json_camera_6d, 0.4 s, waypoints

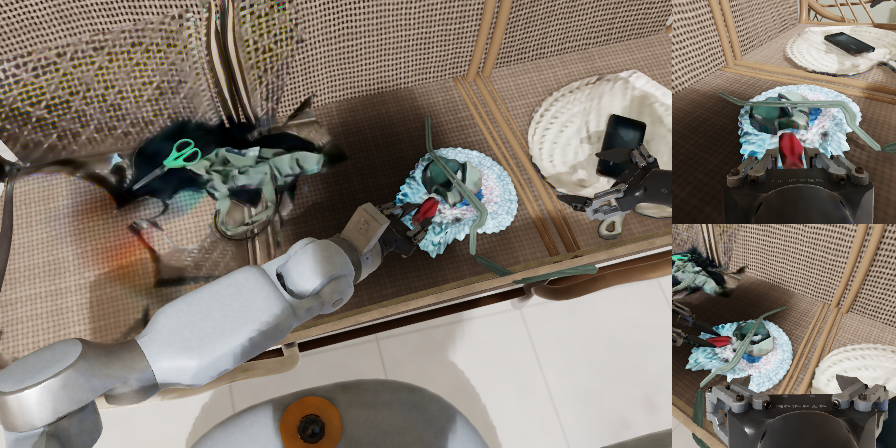R 374 -74 978, -52 -17 84, 69 -66 29, 100. L 149 -19 1075, 59 -30 75, 69 66 -29, 31. Camera 994, 0 -41 -91
{"right": {"position": [0.374, -0.074, 0.978], "rotation": [-0.499, -0.732, -0.463, 0.693, -0.658, 0.293], "gripper": 0.100}, "left": {"position": [0.149, -0.019, 1.075], "rotation": [0.407, -0.690, -0.599, 0.694, 0.660, -0.289], "gripper": 0.031}}

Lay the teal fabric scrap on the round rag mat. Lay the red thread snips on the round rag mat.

{"right": {"position": [0.375, -0.075, 0.978], "rotation": [-0.499, -0.734, -0.461, 0.695, -0.657, 0.292], "gripper": 0.102}, "left": {"position": [0.152, -0.018, 1.074], "rotation": [0.405, -0.691, -0.599, 0.691, 0.660, -0.294], "gripper": 0.000}}
